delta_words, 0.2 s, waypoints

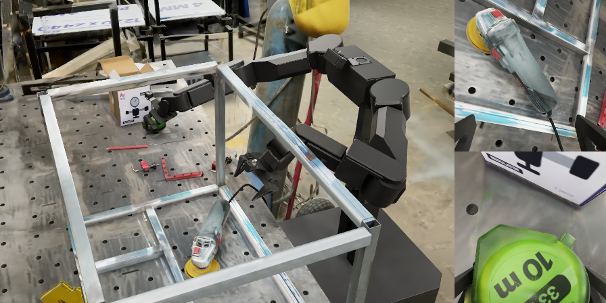R -296 1132 1859, -47 81 36, 60 0 80, 91. L 56 958 1223, -62 78 -6, -56 -39 73, 89. Camera 1175, 0 56 83, 100 0 0

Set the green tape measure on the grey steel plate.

R left 5 up 13 away 1 tipleft 1 close 41 L right 1 tipaway 0 open 1
